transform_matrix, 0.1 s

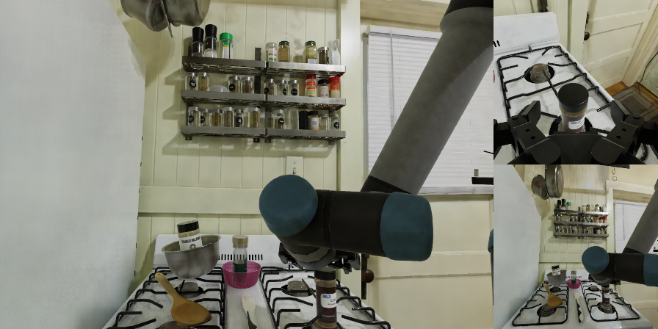R 286 133 127, 56 -66 -51, -74 -67 5, 85. Camera -163 500 294, 92 -39 8, -39 -92 2
matrix: 0.375 -0.741 0.557 0.286 -0.346 -0.669 -0.658 0.133 0.860 0.054 -0.507 0.127; gripper: 0.085

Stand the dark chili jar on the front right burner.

matrix: 0.371 -0.741 0.560 0.281 -0.349 -0.670 -0.655 0.141 0.860 0.047 -0.507 0.143
